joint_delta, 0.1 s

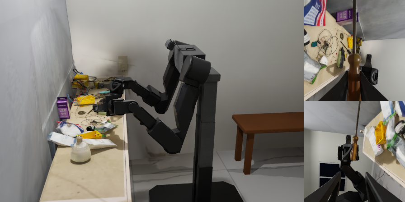R joints -17 11 9 -114 -101 -34 62, 517 -40 174, 28 96 -4, 9 -7 -99, 41. L joints 20 -12 -2 114 88 46 -66, 557 98 167, 46 -86 -22, 2 -23 97, 19. Torso joints 66. Base. Camera 485 1768 787, -10 -93 -34, -99 10 0

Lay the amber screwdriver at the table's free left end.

R472590499536500589586501 L515394511517491512443481 B500500500
